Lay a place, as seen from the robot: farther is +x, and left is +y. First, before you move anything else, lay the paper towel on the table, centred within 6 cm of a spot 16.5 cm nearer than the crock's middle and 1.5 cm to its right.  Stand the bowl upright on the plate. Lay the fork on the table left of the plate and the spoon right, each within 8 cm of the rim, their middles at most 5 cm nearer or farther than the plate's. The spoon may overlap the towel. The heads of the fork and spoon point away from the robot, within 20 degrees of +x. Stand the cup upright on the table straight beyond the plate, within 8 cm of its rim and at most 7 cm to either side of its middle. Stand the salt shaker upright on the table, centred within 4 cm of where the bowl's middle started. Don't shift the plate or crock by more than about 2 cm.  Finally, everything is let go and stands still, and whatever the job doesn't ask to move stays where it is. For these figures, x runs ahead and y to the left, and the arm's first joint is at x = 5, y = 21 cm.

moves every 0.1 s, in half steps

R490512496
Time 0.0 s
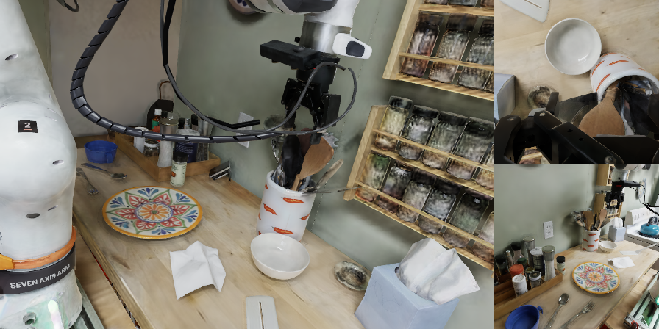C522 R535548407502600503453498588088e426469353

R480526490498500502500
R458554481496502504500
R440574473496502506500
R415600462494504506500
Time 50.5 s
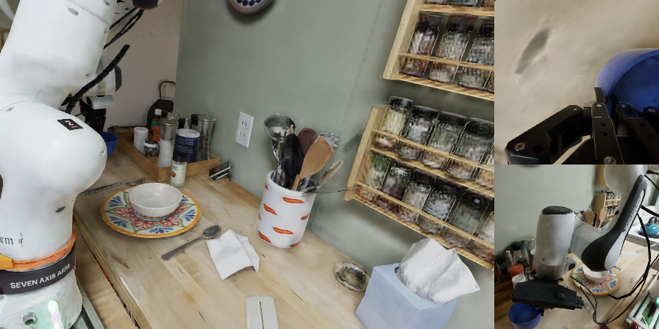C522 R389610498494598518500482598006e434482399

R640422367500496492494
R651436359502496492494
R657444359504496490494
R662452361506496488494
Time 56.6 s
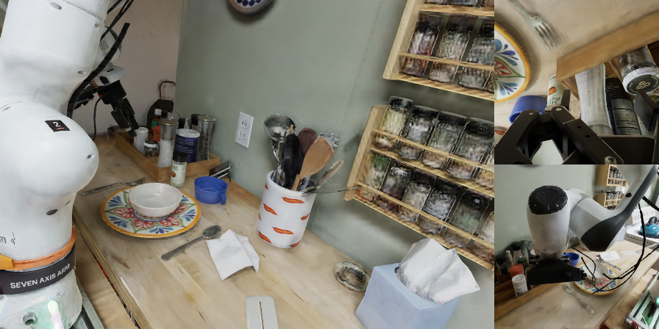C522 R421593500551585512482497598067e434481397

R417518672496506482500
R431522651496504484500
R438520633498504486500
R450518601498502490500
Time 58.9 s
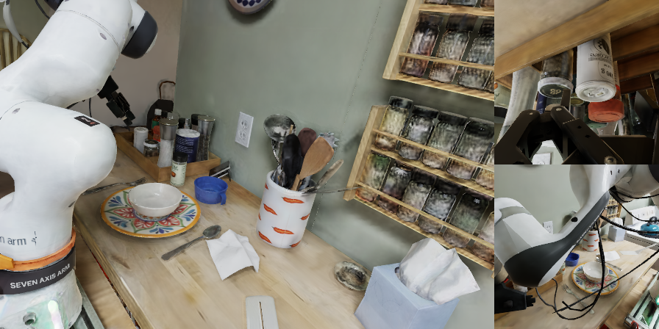C522 R409595528562578510483501599067e426505424

R538544505
R550558505
R546554503
R540546503
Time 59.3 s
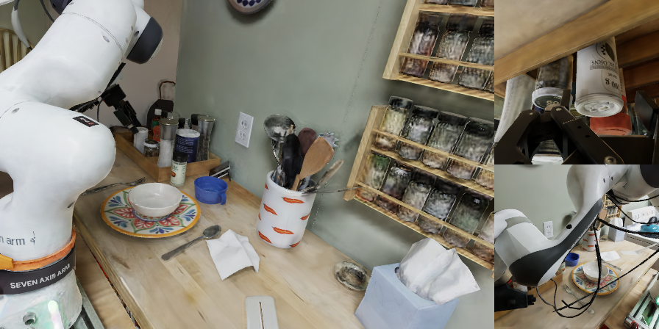C522 R415603529560579508485502599067e429507425

R528532501
R522522500
R514510500
R510504498
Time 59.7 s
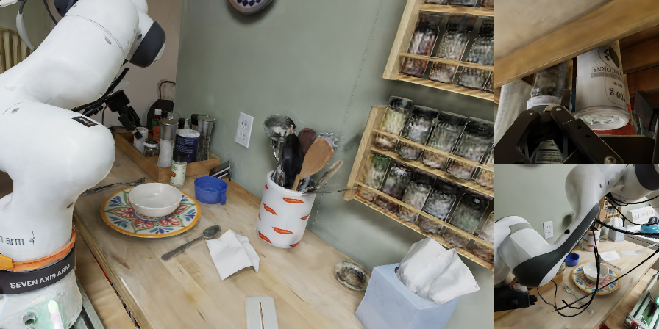C522 R418607530560580508484502599067e430509426

R508500498
R506500498
R508500498502498496460
R508500498502498496460
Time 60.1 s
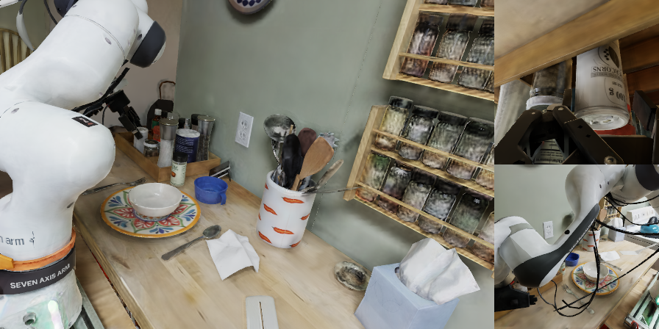C522 R418607530560579508484502599059e430509426

R506500496502498498460
R504500496502500498460
R502498496502500500460
R502498496502502500460
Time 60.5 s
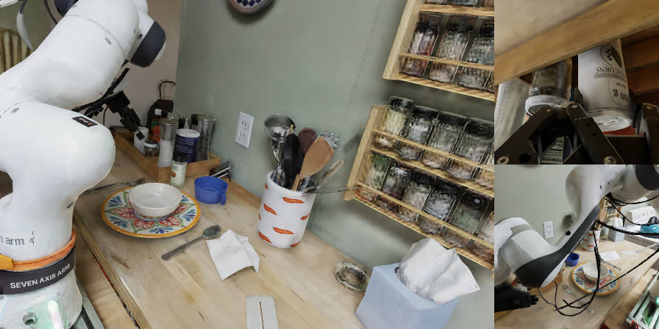C522 R419607530561579509483502599044e430508426

R502498496502502500460
R502498496
R502498496
hold
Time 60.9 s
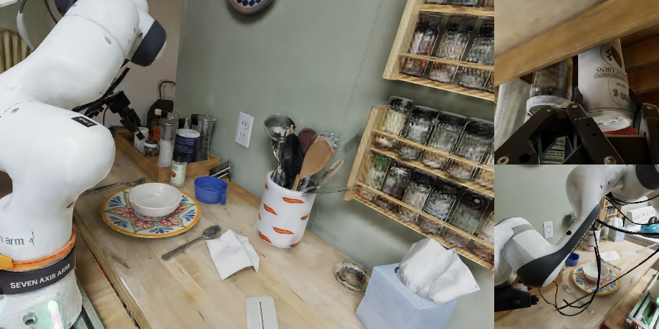C522 R419607530561579509484501599044e431508426

hold
hold
R496482500
R494464502
R492428504500498500490
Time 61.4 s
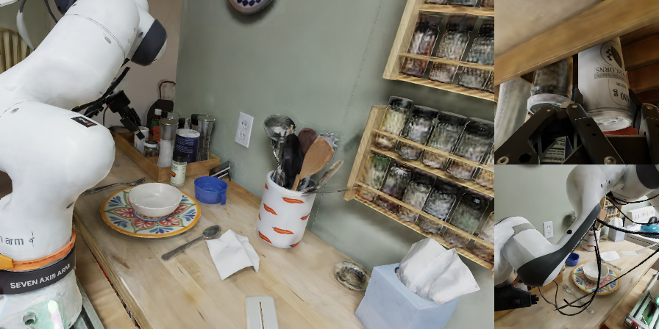C522 R419606530561579510484500599044e431507425

R492396506
R482382488496496500490
R473382468492494502490
R453410427490492504490
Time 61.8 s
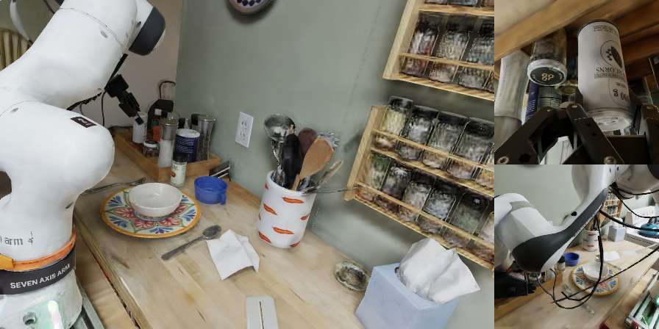C522 R416591530560579514481497598044e431501421

R440434393488490506490
R461456361488484508490
R487466342490480508490e497378358
R549472331492476512490e489360308
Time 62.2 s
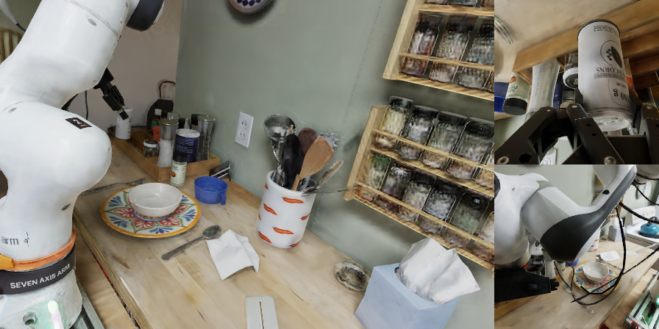C522 R408586514554583515474500597044e431489408

R599474320492472512490
R645472319492470512490
R671470323494470510490
R681458335500470506490
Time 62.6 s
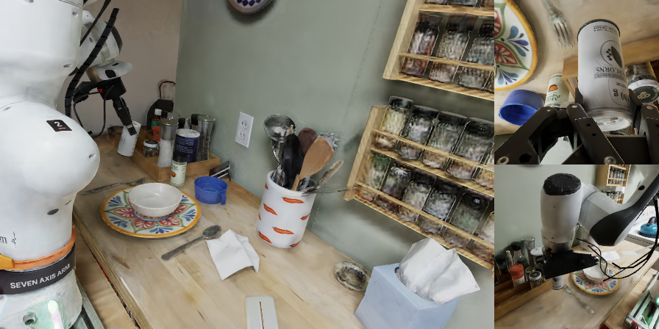C522 R425591489541590513461504592044e426473381

R679440349506468502490
R672432361508466502490
R658442363508466504490
R648458369504464506490
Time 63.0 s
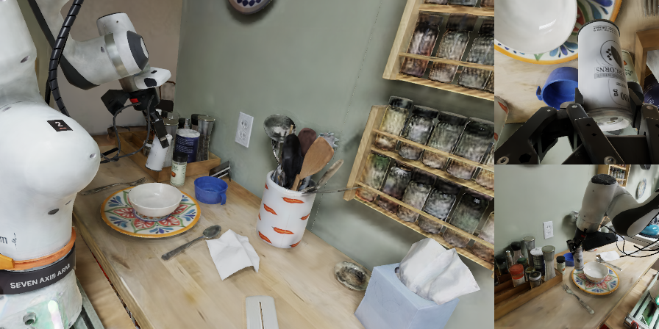C522 R455587466537591518449504586044e414470354

R642472375502464508490
R640482383502464508490
R640486391502464508490
R644490395504464508490
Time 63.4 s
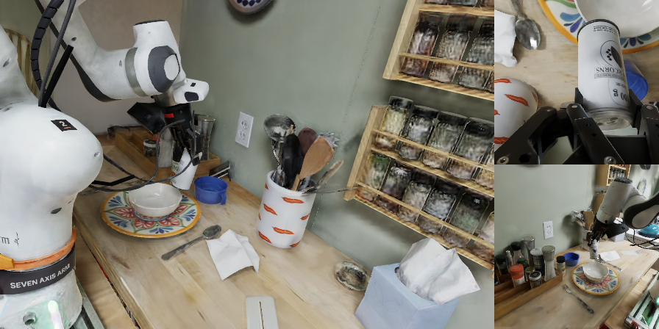C522 R479588444531593521438503578044e415472340

R650490401504464506490
R656492403506464500490
R662494405506466496490
R664498407510470490490
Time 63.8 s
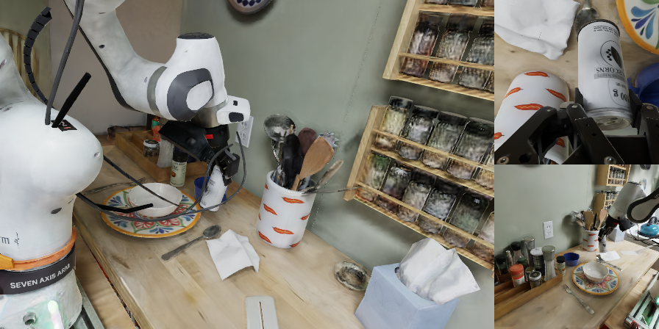C522 R501589426525593528428499569044e421473332

R666502409512472486490
R666510415516476482490
R667518419518478478490e606508484
R659530433516482478490e624516486
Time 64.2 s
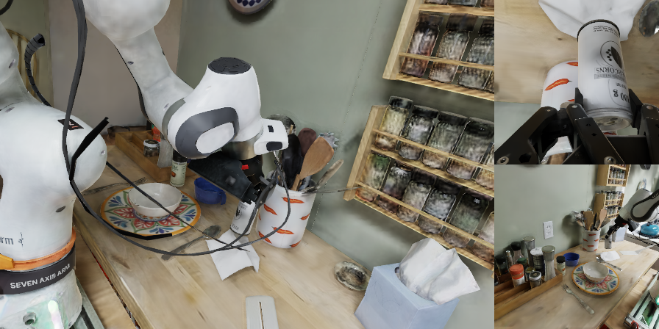C522 R520593411527587540421496562044e431475326

R651542441516486478490
R629550464512490480490
R614556476510492480490
R594546488504494484490
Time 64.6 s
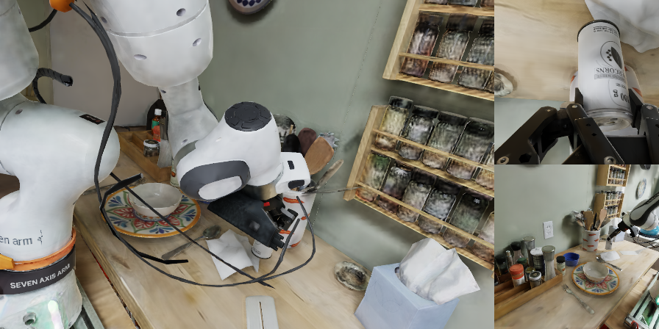C522 R532603405531582549419496559044e448480322

R578534495502494486490
R568518497500496488490
R564510497500498488490
R560506495500498488490
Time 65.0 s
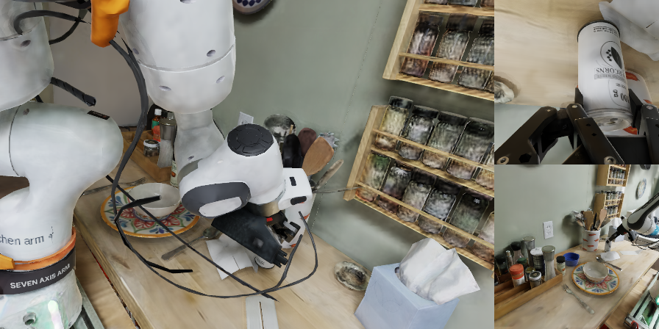C522 R535608405532580550419496558044e458483322

R554508493498498490490
R550504493496496490490
R552496493496498490490
R550496489496498492490
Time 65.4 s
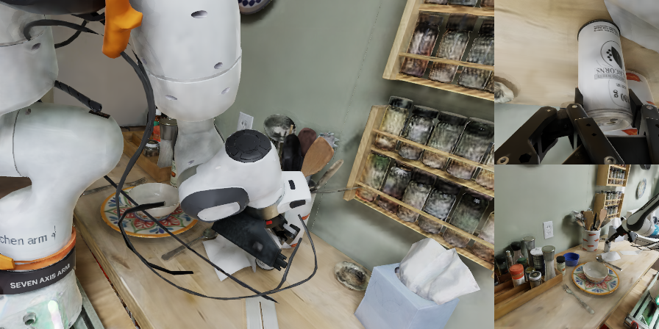C522 R536610406533579551419497558044e460484322

R548496489496498492490
R548496487496498492490
R548496487494496492490
R548496487494496492490
R548496487494496494490
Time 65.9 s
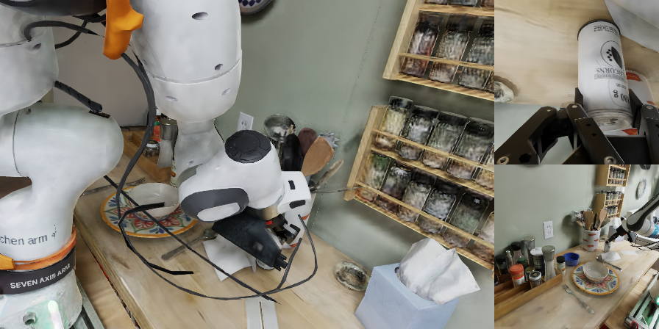C522 R536610406533579551419497558044e460484322

R548488487494498494490
R548482487494498494490
R544474489496498494490
R540468491496496494490
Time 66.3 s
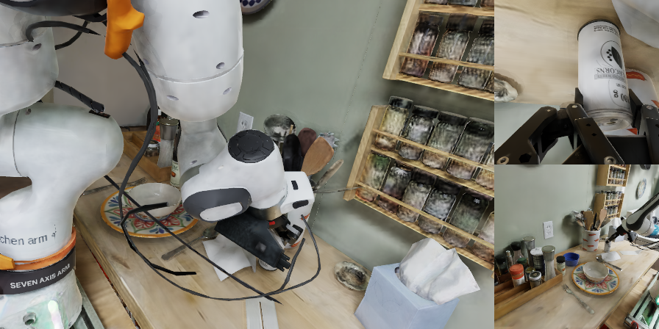C522 R537609406534579551419497558044e460484322

R536466493496496494490
R534470491496498494490
R534478493496498494490
R532484493496498496490
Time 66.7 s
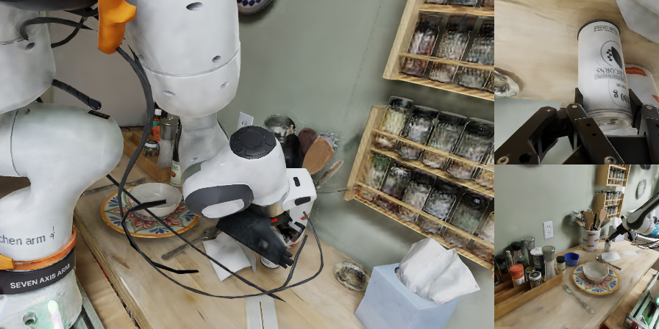C522 R538607405534579551419498558044e459484321

R530488493496498496490
R532492493496498496490
R532494493496498496490
R532496493496498496490
R532498495496498494490
R532498495496496494490
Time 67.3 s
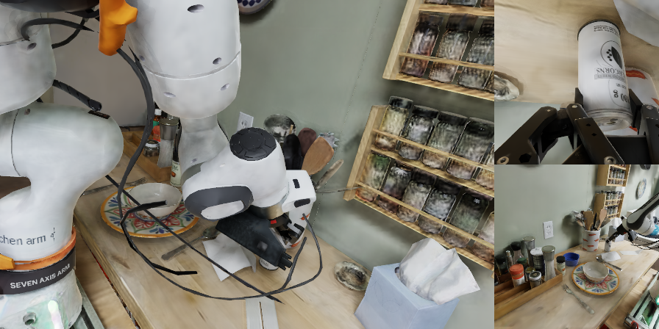C522 R537609405533579551419497558044e459484321

R534498497496496494490
R536496497496498492490
R538494497498498492490
R538496495498498492490
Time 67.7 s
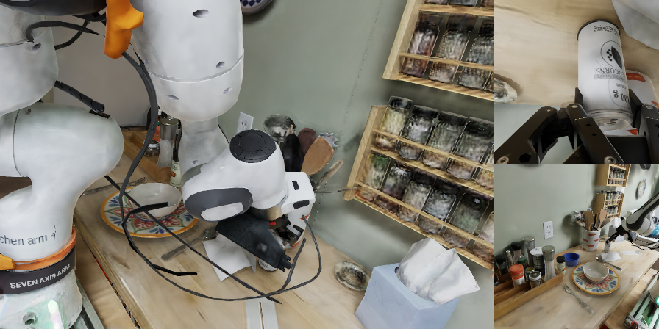C522 R537610405533580551418497558044e460484322

R536496493498498492490
R534496493496498494490
R534496493496498494490
R532496493496498494490
R532496491496498494490
R532496491496498494490
R532496491496498494490
R532496491496498494490
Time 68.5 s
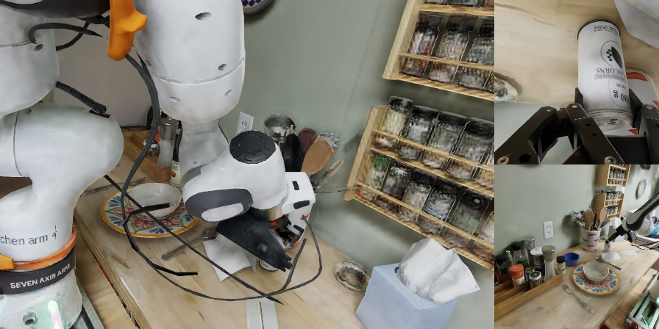C522 R538610406534579551418497558044e461485322

R532496491496498494540
R532496491496498494540
R532496491496498494540
R532492493496498494536
